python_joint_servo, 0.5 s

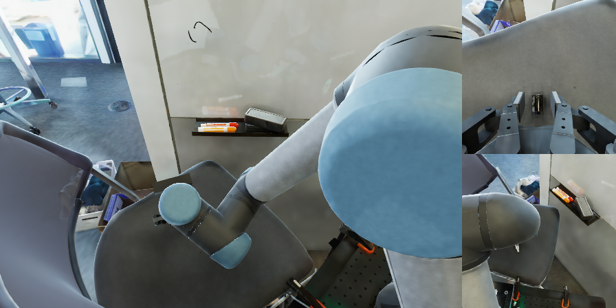R joints -161 -60 120 -175 -109 34, 550 245 6, 48 -18 -86, -34 -94 0, 35. Camera 129 414 648, 55 -48 -68, -65 -76 0
arm.servo_j([-2.812, -1.038, 2.088, -3.057, -1.899, 0.602])
arm.gripper.move(0.035)

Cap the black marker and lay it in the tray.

arm.servo_j([-2.811, -1.025, 2.085, -3.065, -1.902, 0.610])
arm.gripper.move(0.034)
